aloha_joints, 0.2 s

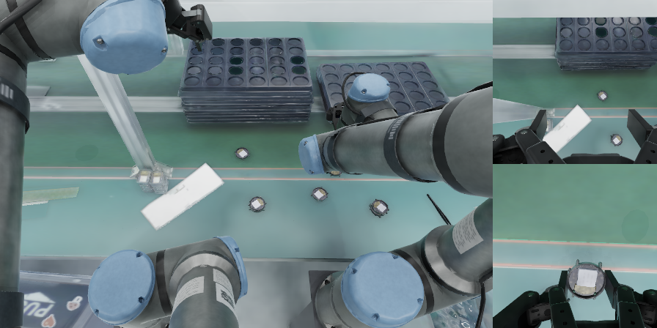R joints -73 -92 -142 -36 90 13, 369 -245 53, 0 0 -100, 5 -100 0, 42. L joints -76 -55 -113 -75 83 11, 377 143 452, 46 -1 -89, 0 -100 1, 87. Camera -112 2 795, 56 1 -83, 1 -100 -1
[-1.327, -0.966, -1.964, -1.317, 1.452, 0.195, 1.00, -1.274, -1.608, -2.476, -0.623, 1.575, 0.233, 0.48]

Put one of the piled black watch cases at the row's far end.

[-1.327, -0.966, -1.964, -1.317, 1.452, 0.195, 1.00, -1.401, -1.691, -2.371, -0.654, 1.569, 0.483, 0.29]
